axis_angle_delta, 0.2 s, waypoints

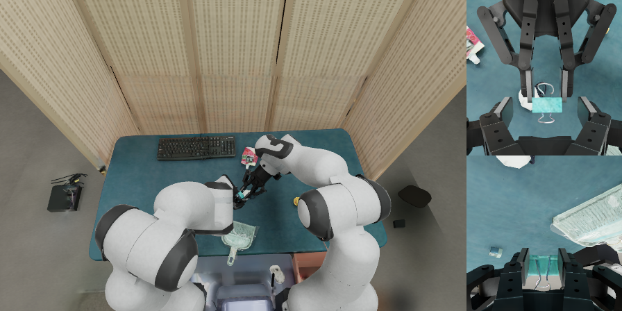R 434 5 138, -42 57 -71, -81 -58 1, 28. L 415 34 150, 41 -57 -71, -81 -59 0, 65. Camera -89 45 1193, 57 2 -82, 5 -100 1

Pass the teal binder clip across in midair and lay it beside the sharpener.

right position: 0.2 0.0 -0.2; rotation: 0.39 -0.89 0.26 0.7; gripper: 0.0
left position: 0.0 0.0 0.1; rotation: -0.93 -0.35 -0.11 0.2; gripper: 6.5
